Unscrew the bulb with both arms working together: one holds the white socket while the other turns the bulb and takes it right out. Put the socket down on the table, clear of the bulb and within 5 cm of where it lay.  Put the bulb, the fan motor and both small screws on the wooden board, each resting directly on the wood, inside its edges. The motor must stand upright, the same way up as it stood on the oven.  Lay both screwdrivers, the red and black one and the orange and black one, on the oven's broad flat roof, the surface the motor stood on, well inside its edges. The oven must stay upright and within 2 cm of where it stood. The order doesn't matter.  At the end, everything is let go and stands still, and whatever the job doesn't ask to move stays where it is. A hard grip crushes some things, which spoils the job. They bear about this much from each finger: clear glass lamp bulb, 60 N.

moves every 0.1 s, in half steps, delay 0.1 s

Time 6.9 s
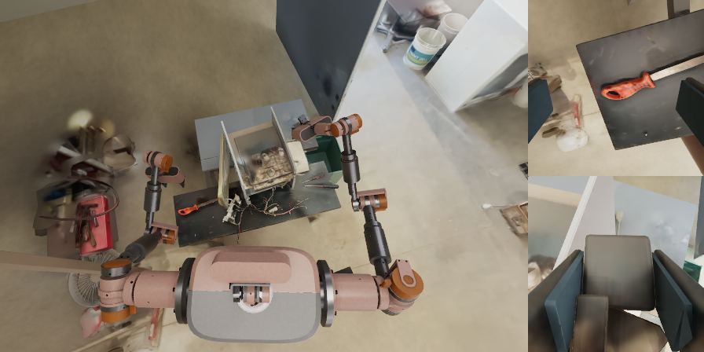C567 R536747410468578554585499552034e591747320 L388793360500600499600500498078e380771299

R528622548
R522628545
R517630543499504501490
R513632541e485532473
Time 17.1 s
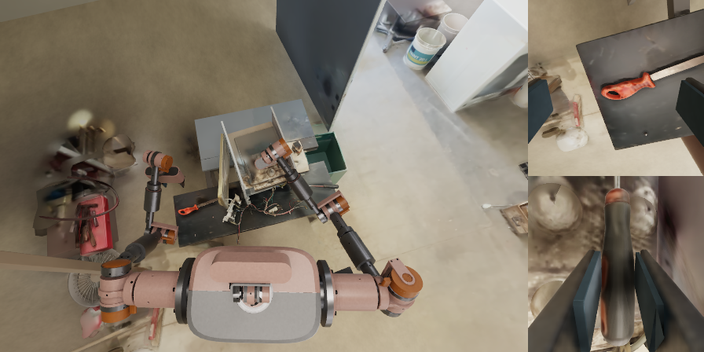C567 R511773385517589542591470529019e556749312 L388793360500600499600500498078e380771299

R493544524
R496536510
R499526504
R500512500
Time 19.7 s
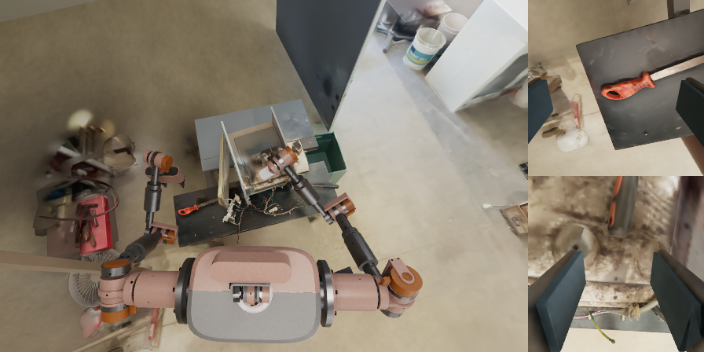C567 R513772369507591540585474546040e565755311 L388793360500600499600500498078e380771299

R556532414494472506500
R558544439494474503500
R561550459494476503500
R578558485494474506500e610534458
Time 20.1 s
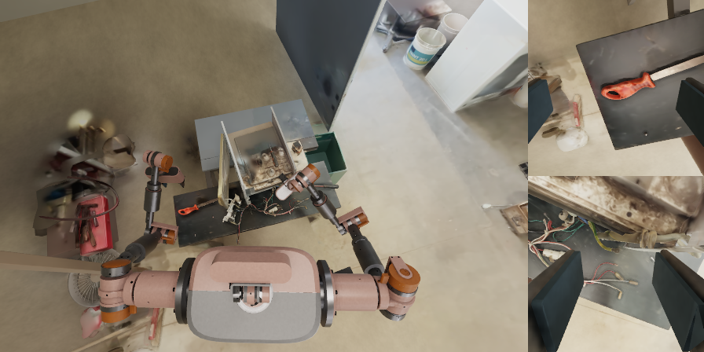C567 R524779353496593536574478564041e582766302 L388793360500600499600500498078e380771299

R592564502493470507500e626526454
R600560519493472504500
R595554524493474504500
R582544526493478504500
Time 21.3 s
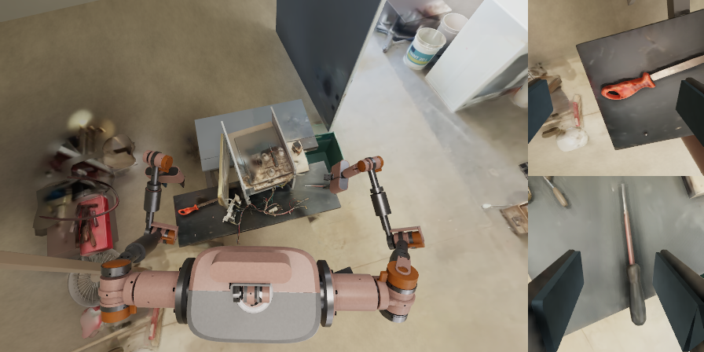C567 R578814368469595508515496599041e629765288 L388793360500600499600500498078e380771299

R565552526493482504500
R537542514496490501500
R516532507
R504516501
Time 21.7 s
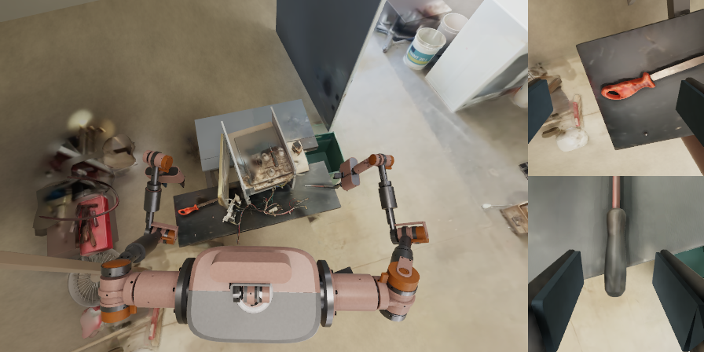C567 R591824373467594501504500600041e631761291 L388793360500600499600500498078e380771299

R500506500
hold
hold
R496512499
R492526497
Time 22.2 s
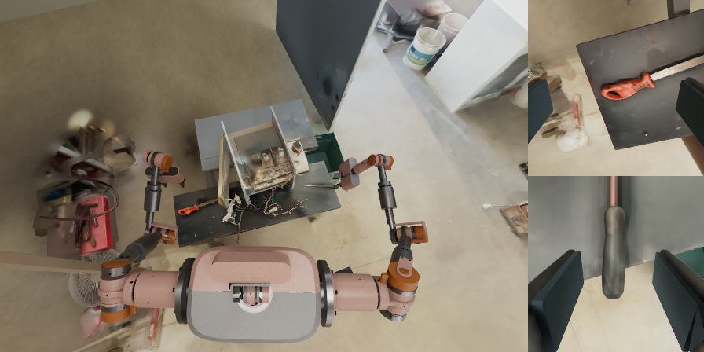C567 R591825373467594502504500600041e630762291 L388793360500600499600500498078e380771299

R487546496500502500500
R483560494500504503500
R489550494
R496536496
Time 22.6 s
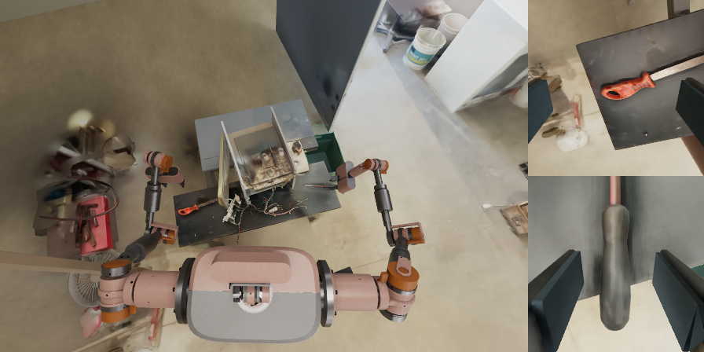C567 R588834372466594502505500600041e628764290 L388793360500600499600500498078e380771299

R501516499500500500492
R500504500500500500492
R500500500500500500484
R500500500500500500484
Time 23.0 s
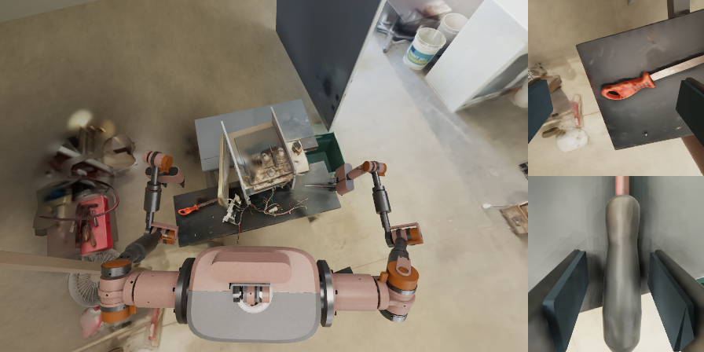C567 R588837372466594502505500600031e627765289 L388793360500600499600500498078e380771299

R500500500500500500484
R501500501500500500486
R501500501500500500487
R500500500500500500492
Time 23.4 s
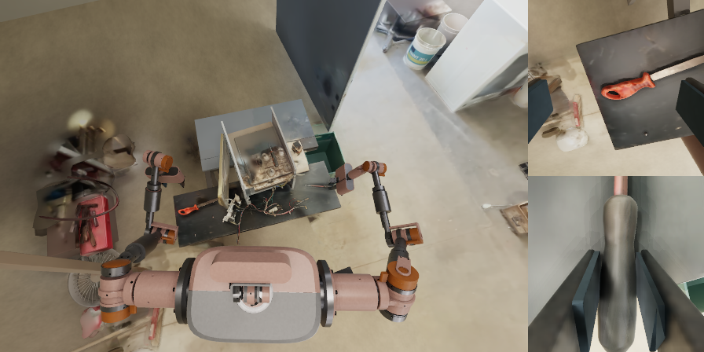C567 R588837372466594502505500600019e627765289 L388793360500600499600500498078e380771299

R500500500500500500492
R500500500500500500492
hold
hold
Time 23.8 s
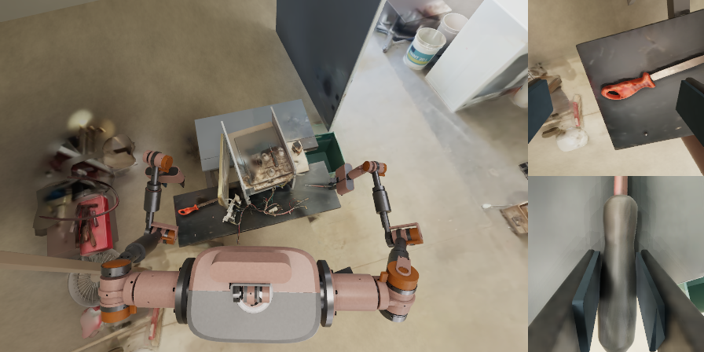C567 R588837372466594502505500600019e627765289 L388793360500600499600500498078e380771299

hold
R500488500
R500474500
R497454492500504500490
R494438486500506500490
R487428462499512501490
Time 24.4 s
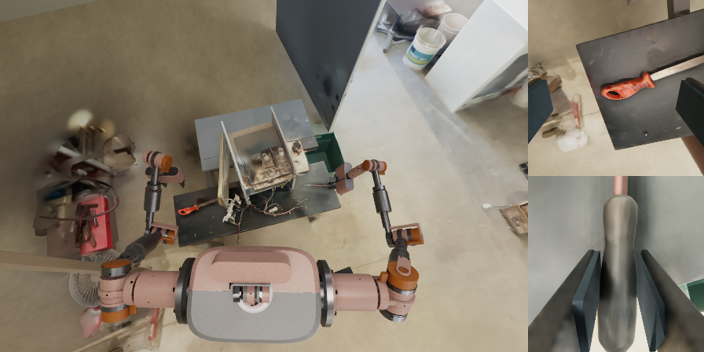C567 R586831371466594502507500600019e628765288 L388793360500600499600500498078e380771299

R480424441497520503490
R471418425497522503490
R464412418497522503490
R458406421497522503490
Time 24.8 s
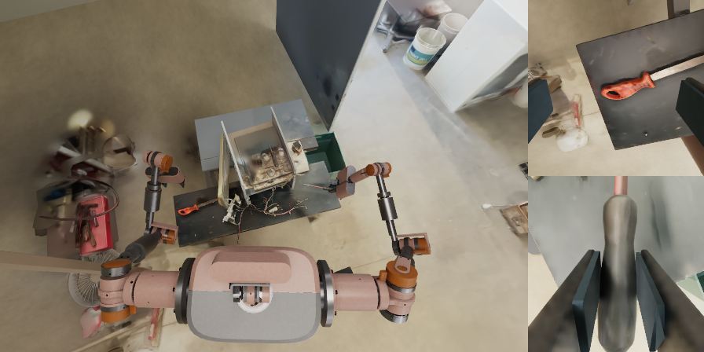C567 R581815359465593505523504597019e633767281 L388793360500600499600500498078e380771299

R454404425497524503490
R447402435499524501490
R442404442499522501490
R439414459500520503490
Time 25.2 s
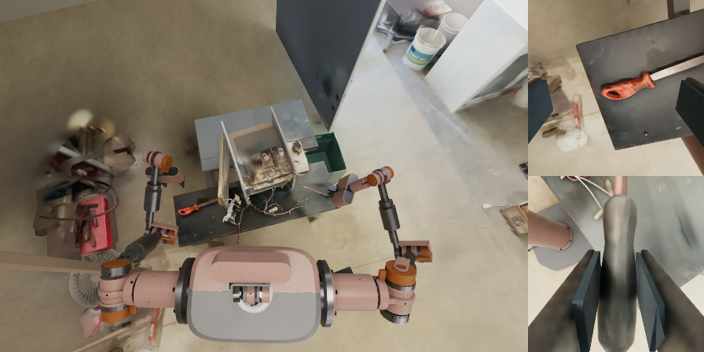C567 R573796344465593508542507591019e633768277 L388793360500600499600500498078e380771299

R432422471500518503490
R429432488500516503490
R426440500500516503490
R414448515497518503490
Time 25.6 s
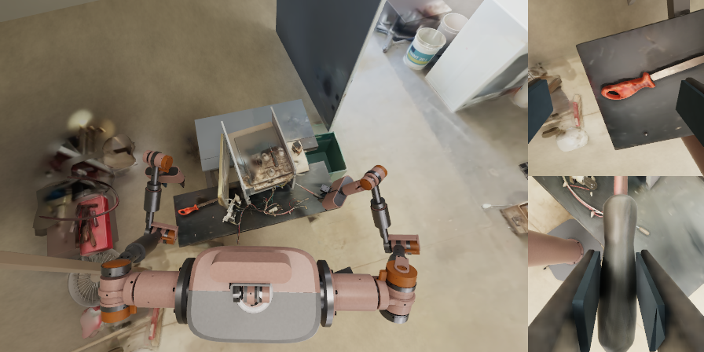C567 R559781339465593512555510583019e623769285 L388793360500600499600500498078e380771299

R404450528497518503490
R392456542499520504490
R389462553497522503490
R387470562497524503490
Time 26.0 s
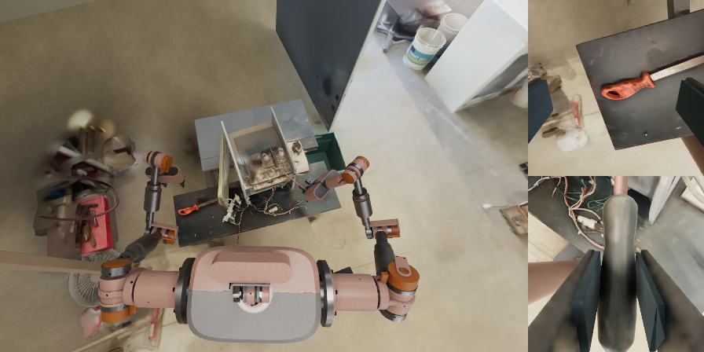C567 R540772346465592516567513573019e606766299 L388793360500600499600500498078e380771299

R385474569497524503490
R388480572496524504490
R389484573496524504490
R401492570496524501490
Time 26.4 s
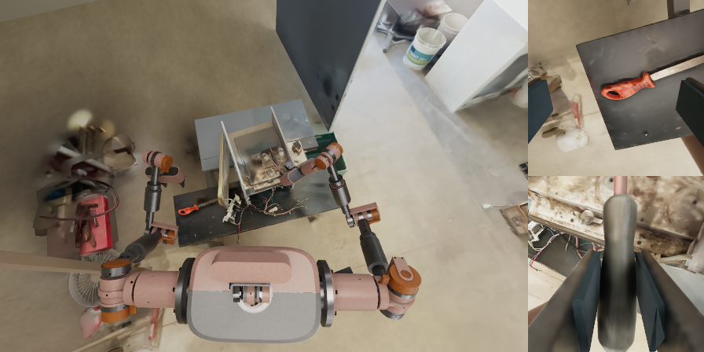C567 R518768360466592520580516558019e586760310 L388793360500600499600500498078e380771299

R409500567496522501490
R420516568497520503490
R429530568497520503490
R449544551496518501490
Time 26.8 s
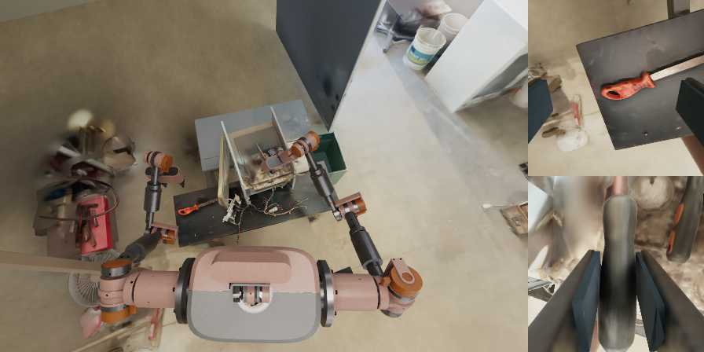C567 R501769375468592524588519544019e572753314 L388793360500600499600500498078e380771299

R466548534497514500490
R483550520497506500490
R491548511
R497536506
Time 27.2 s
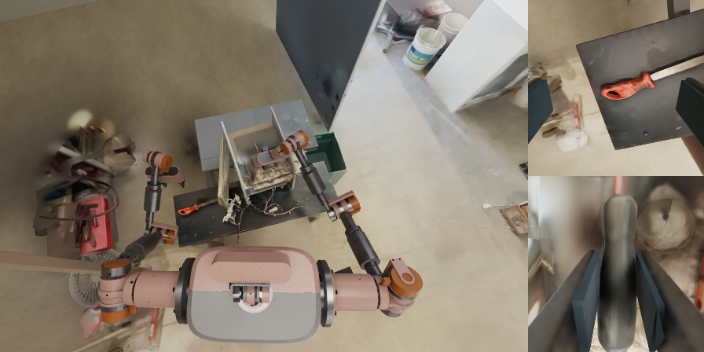C567 R495778382469592525591521536019e567752314 L388793360500600499600500498078e380771299

R499524501e514504503
R500510500e514500506
R501504501
hold
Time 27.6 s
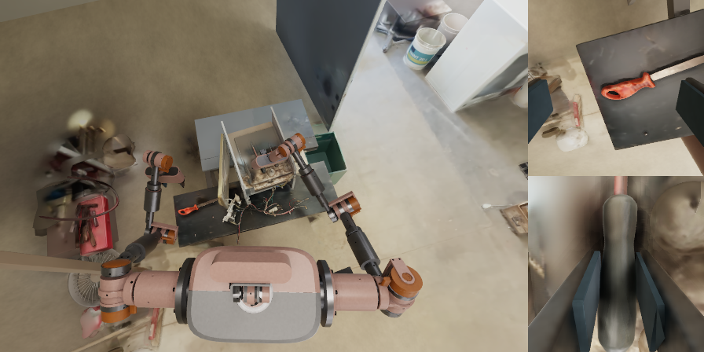C567 R493783382469592524590521537019e568753314 L388793360500600499600500498078e380771299

hold
hold
R500500500500500500515
R500498500500500500515
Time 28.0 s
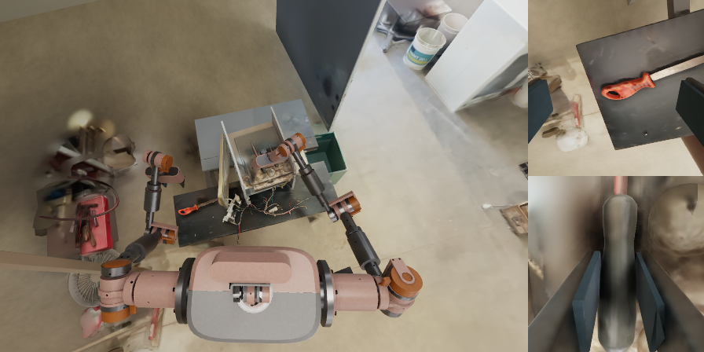C567 R493783382469592524590521537023e568753314 L388793360500600499600500498078e380771299

R500500500500500500507
hold
hold
hold
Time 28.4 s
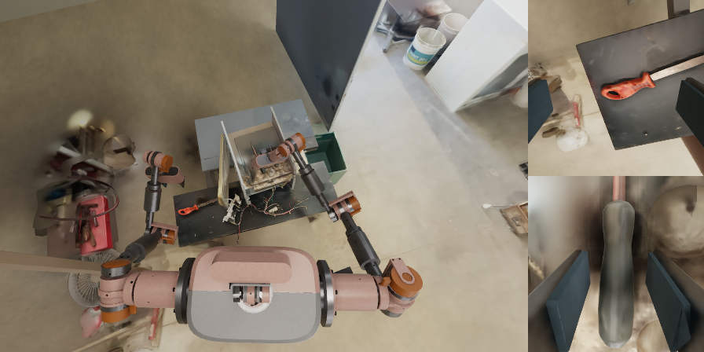C567 R493782382469592524590521537033e568753314 L388793360500600499600500498078e380771299

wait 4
R500488497
R503476494
R506456483496510507500
R509440472491518517500
R514430446479532532500
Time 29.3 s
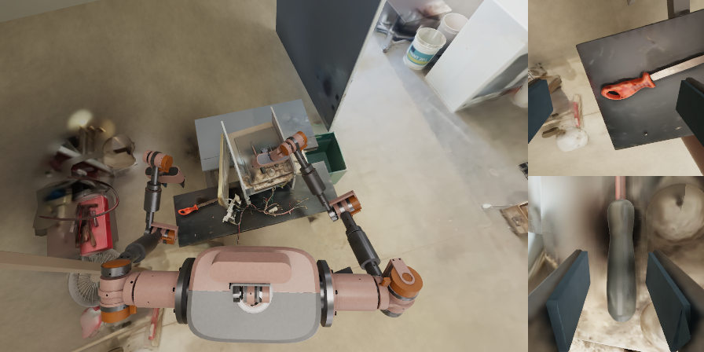C567 R494776380467592523592525532033e569753314 L388793360500600499600500498078e380771299

R522430425467546544500
R531442415462548546500e523552455
R536454411460546545500e527554448
R544480420462540538500
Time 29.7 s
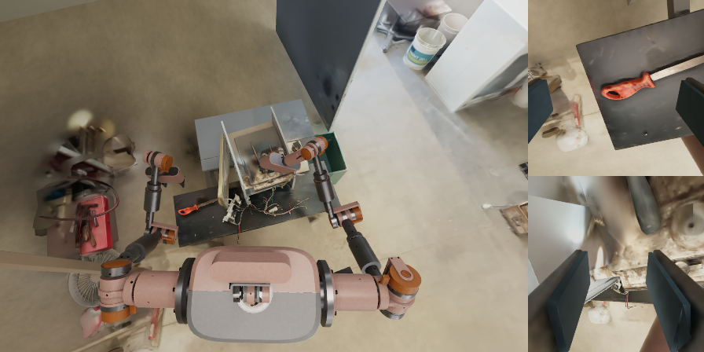C567 R498763365447583516584554493033e571761306 L388793360500600499600500498078e380771299

R546500427463534534500
R555526428453536535500
R565544427445538538500e537570396
R565562438442536538500e543562393
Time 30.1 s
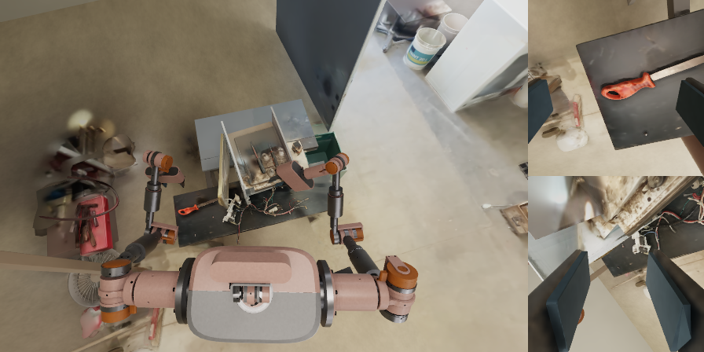C567 R508764349430571508560565453033e574773291 L388793360500600499600500498078e380771299

R565572449442532535500
R561586454432532534500
R558598454425530535500
R550608456419526535500e520522421
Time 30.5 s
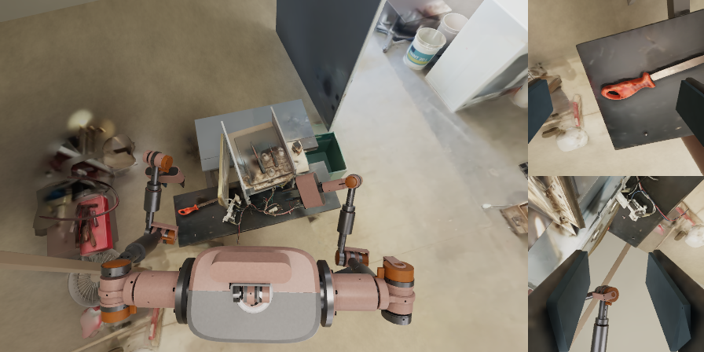C567 R521779339415552498529546416033e579782271 L388793360500600499600500498078e380771299

R544610459418522534500e524516439
R536600468428514527500
R528586472436510524500
R518558482456506515500
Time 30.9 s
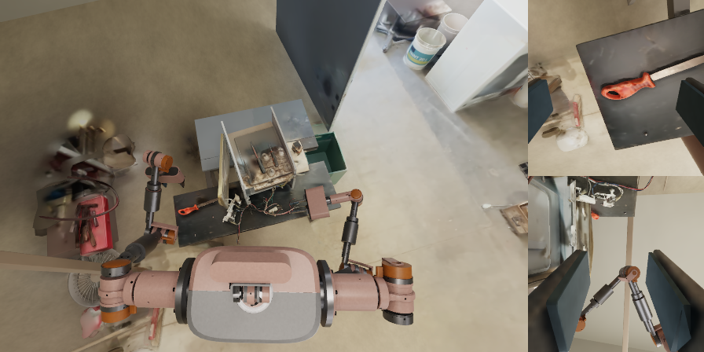C567 R529800331405529488512498401033e582785260 L388793360500600499600500498078e380771299

R510536490473502510500
R504516496487500504500
R501504499
hold
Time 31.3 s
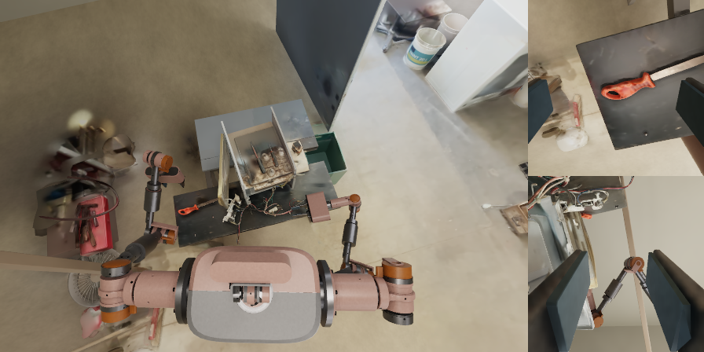C567 R530807329403521485511481402033e583785260 L388793360500600499600500498078e380771299

hold
L504508493500498500460
L509518486499498499460
L520540466497496500469
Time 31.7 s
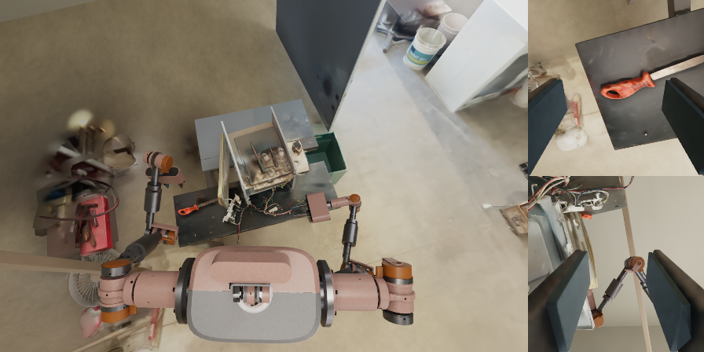C567 R531807329403521485511481402033e583785260 L388794359500600498600500499051e381772297

L528558452494492500486
L540576435493490499493
L544586425493488499500
L541578420493490499500
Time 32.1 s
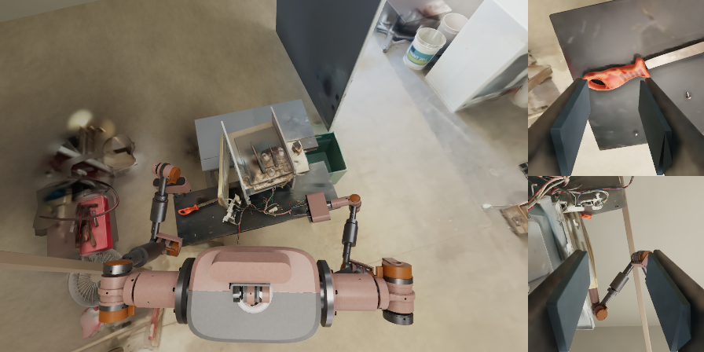C567 R531807328403521485511481402033e583785260 L394806349501600495600500505030e385778286

L534566421494490500500
L529552410494490500500
L526544395493490499500
L522538388493488499500e500520398
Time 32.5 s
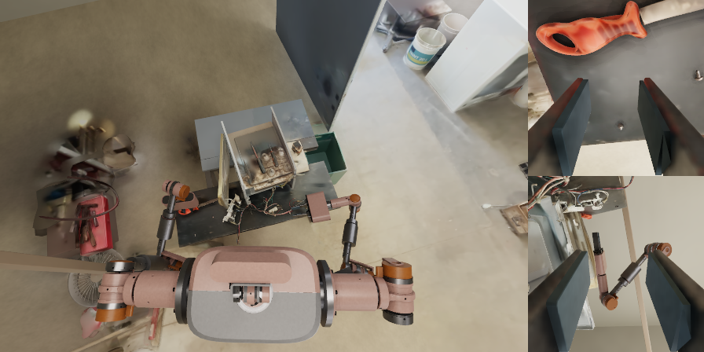C567 R531807329403521485511481402033e583785260 L401819332501600491599500513029e389785268

L519536386492488500500e495514395
L515532407494492500500
L512528429496494499500
L506524460
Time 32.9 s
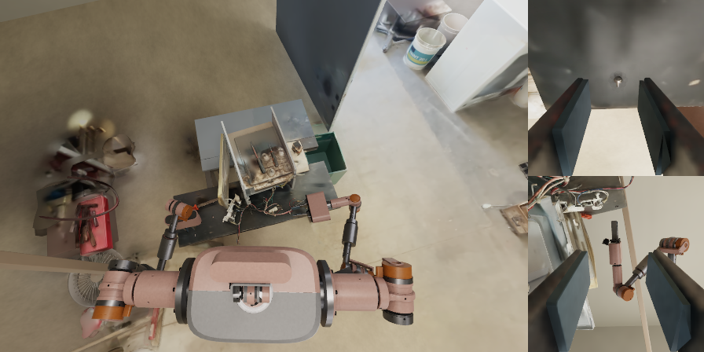C567 R531807328403521485511481402033e583785260 L404826311502599486598501521029e389788250

L503524483
L499514496e484498493
L499504499e486500500
hold
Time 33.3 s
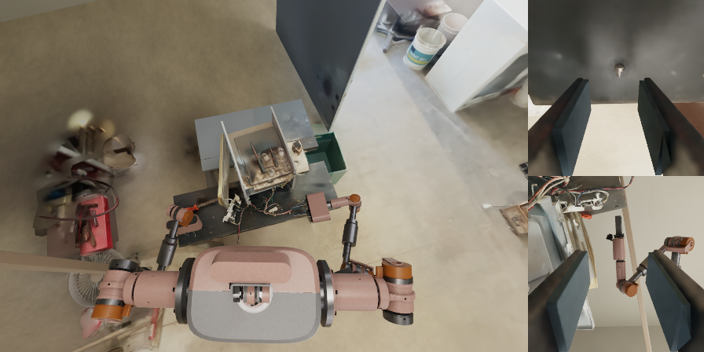C567 R531807329403521485511481402033e583785260 L405829308503599486598500522029e389787244

hold
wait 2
L501510501
L504520504500502500500
L506538506499504501500
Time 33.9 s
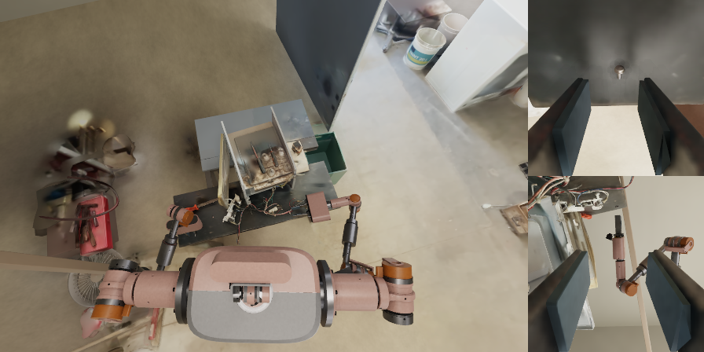C567 R531807329403521485511481402033e583785260 L405830308503599486598500522029e388787244

L506550506
L503540503
L500528500e483498494
L500514500500502500494e484498499
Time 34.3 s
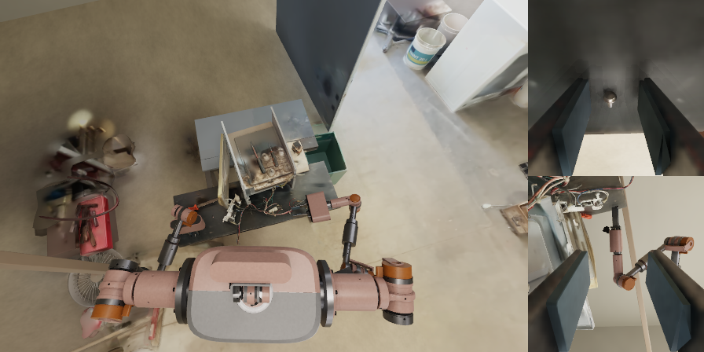C567 R531807329403521485511481402033e583785260 L406838310502599486598501521029e387787244

L499504499500502500494
L499500499500500500488
L500500500500500500488
L500500500500500500490
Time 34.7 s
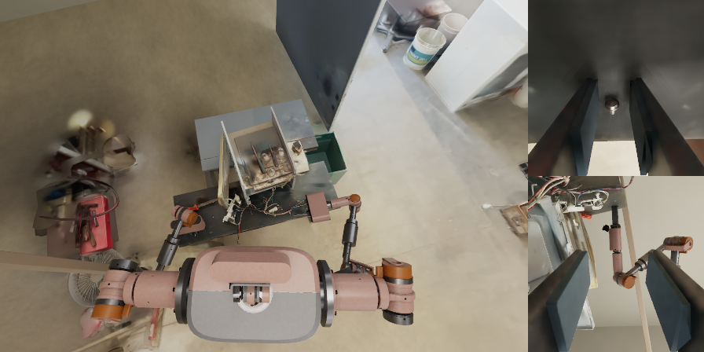C567 R531807329403521485511481402033e583785260 L406839310502599486598501520017e385787244

L500500500500500500492
L500500500500500500494
L500500500500500500495
L500500500500500500495
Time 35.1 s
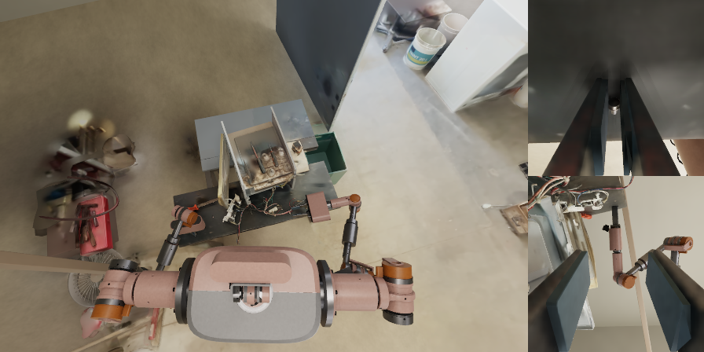C567 R531807329403521485511481402033e583785260 L406839310502599486598501520007e385787244

L500500500500500500495
L500500500500500500504
hold
hold
hold
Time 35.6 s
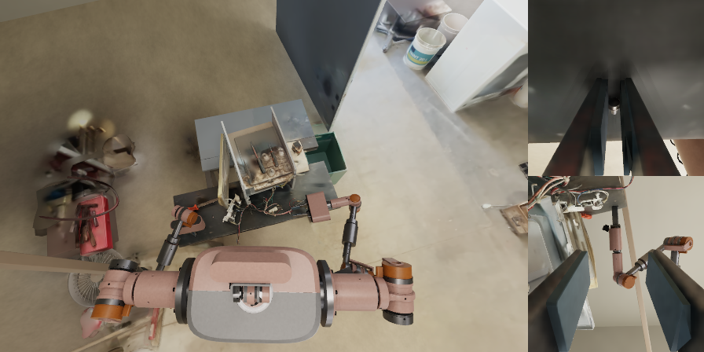C567 R531807329403521485511481402033e583785260 L406839310502599486598501520007e385787244

hold
L500488500
L500476500
L513464501503506500500
L524458504504512499500
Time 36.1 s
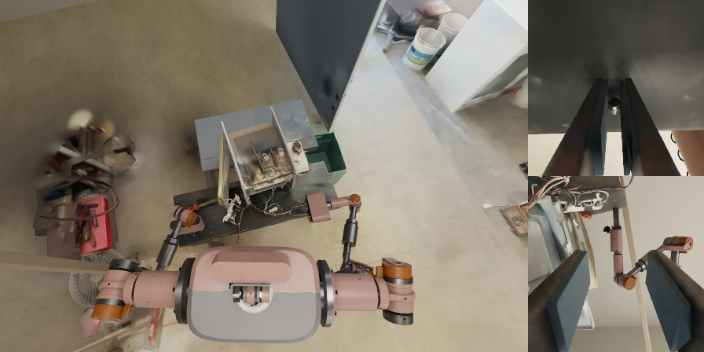C567 R531807329403521485511481402033e583785260 L406837309502599486598501519007e386787244

L555454507506524497500
L578454507508532497500
L606462510510538496500
L622470512510544496500e525500554
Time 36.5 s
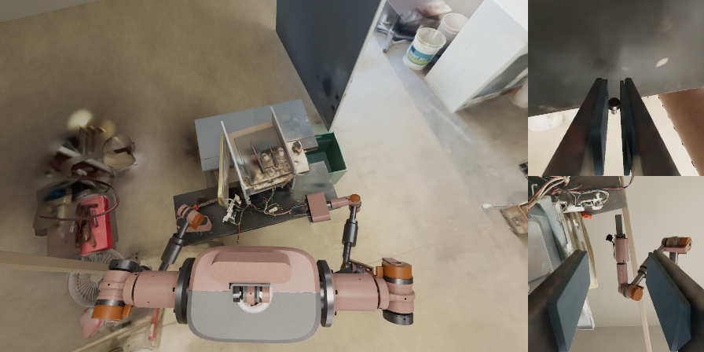C567 R531807329403521485511481402033e583785260 L419828310501599489600499501007e389788249

L624480512510544496500e521498555
L617490510510542496500
L600498508508536497500
L585500506507530496500
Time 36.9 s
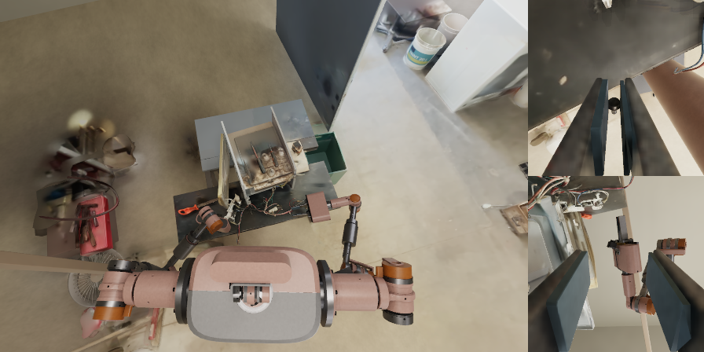C567 R531807329403521485511481402033e583785260 L442825312502600495596496472007e395787259

L598502508508534497500e527492544
L615502508510540496500e535488552
L623504513510544496500
L624508518510544496500
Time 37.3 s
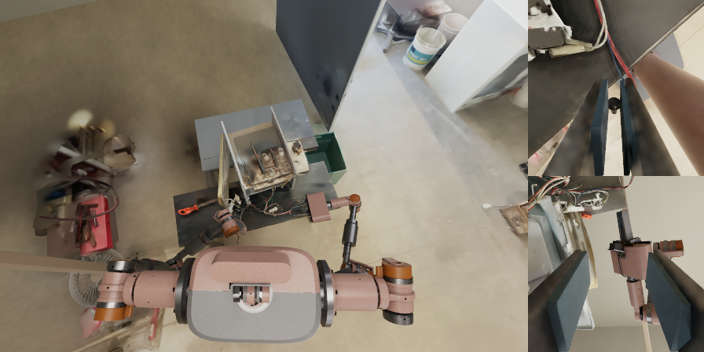C567 R531807329403521485511481402033e583785260 L463825314505600501585497448007e401786267

L610512526510538496500
L596516532508534497500
L575526539508530497500
L561534544508528497500
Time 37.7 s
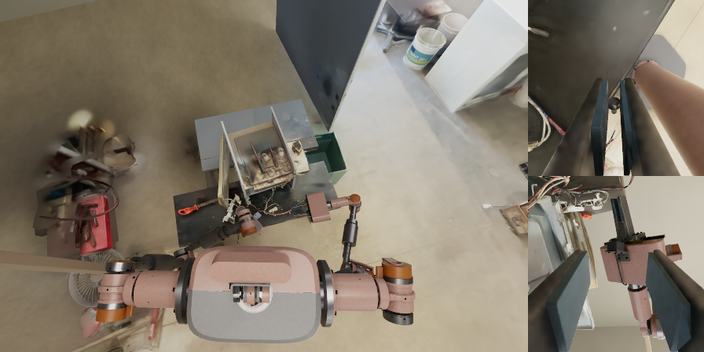C567 R531807329403521485511481402033e583785260 L485828320509599506568498426007e411782277

L537542534504520499500e518492513
L520546523503514500500e511498497
L508538509501506499500
L500532503
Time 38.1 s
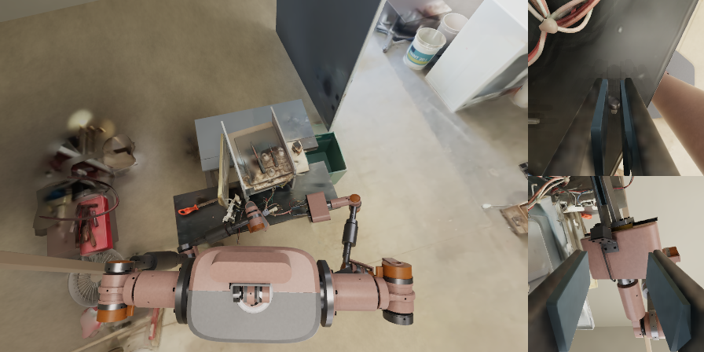C567 R531807329403521485511481402033e583785260 L493836326512599508556500417007e414780281

L499516501
L500504500
hold
hold
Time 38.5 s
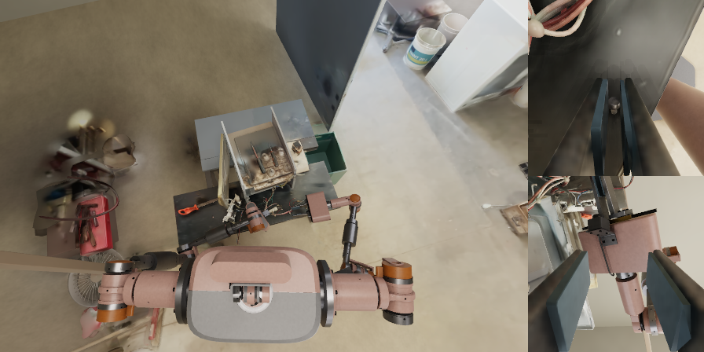C567 R531807329403521485511481402033e583785260 L493838326512599508556500417007e414780280

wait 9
L497502500499500501514
L497504500500500503514
L499502501501500501506
hold
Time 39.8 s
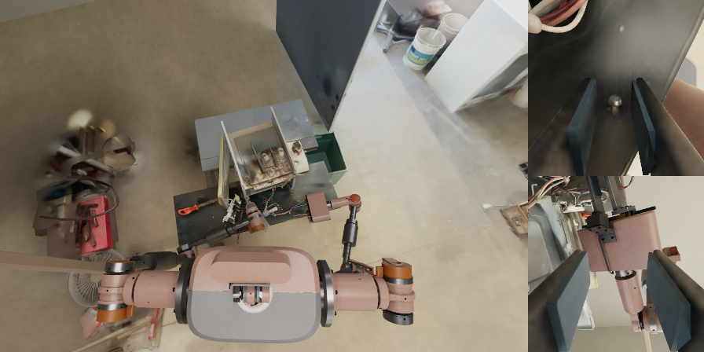C567 R531807329403521485511481402033e583785260 L493839326512599508556500417020e414780280

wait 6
L500488500
L500474500
L494460494500492500500
L492450489501484499500
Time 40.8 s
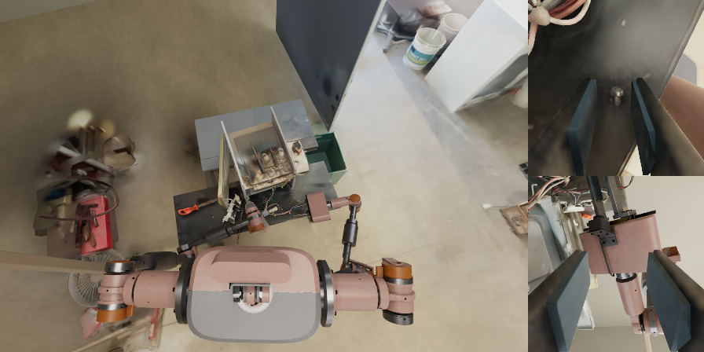C567 R531807329403521485511481402033e583785260 L491836326511599508557501418020e414781280

L475452477501476499500
L458458469501470499500
L441468471503466497508
L427478480503464497508e469522440
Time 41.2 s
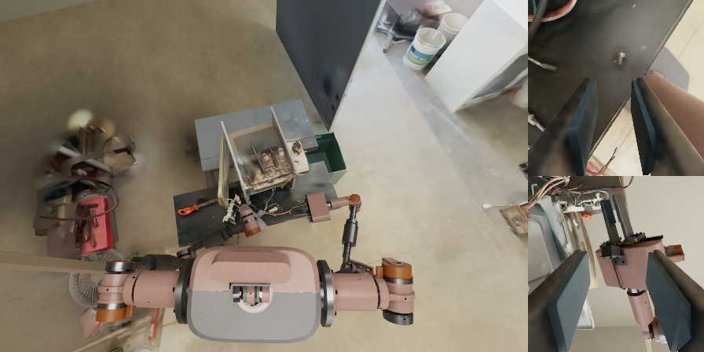C567 R531807329403521485511481402033e583785260 L486826322510599512572501431023e412783274

L402484490501454499500e459522436
L387488499503446497500
L377492507504444499500
L377494509503444500500
